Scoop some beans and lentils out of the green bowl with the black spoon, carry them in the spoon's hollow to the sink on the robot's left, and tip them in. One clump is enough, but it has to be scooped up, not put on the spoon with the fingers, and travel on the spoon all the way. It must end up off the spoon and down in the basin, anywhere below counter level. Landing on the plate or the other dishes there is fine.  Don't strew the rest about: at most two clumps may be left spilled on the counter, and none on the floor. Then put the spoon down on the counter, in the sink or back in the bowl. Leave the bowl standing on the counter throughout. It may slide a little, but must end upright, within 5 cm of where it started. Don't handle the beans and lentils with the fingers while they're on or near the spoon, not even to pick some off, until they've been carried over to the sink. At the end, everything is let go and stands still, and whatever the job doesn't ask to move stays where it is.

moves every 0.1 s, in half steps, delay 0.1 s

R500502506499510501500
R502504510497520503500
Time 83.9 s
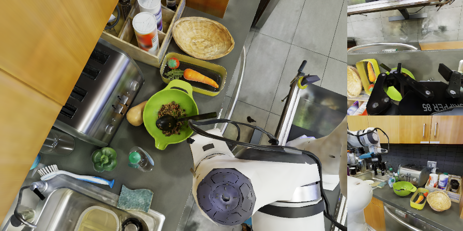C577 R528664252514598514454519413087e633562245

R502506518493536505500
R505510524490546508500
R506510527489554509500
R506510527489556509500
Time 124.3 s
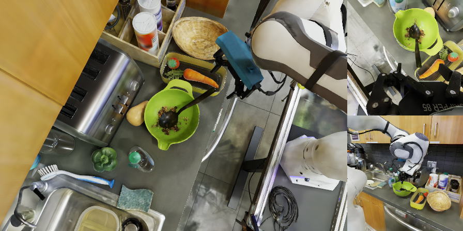C577 R534670309460588476453502588087e608567224

hold
hold
hold
hold
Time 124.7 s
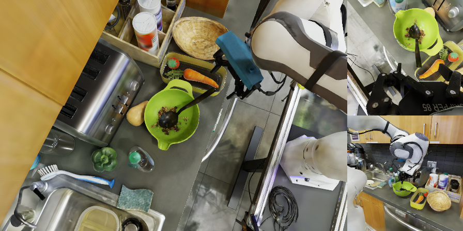C577 R534670309460588476452502588087e608567224

hold
hold
hold
hold
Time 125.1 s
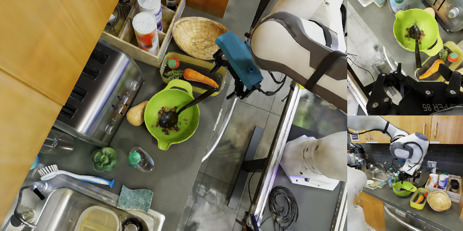C577 R534670309460588476452502588087e608567224

done
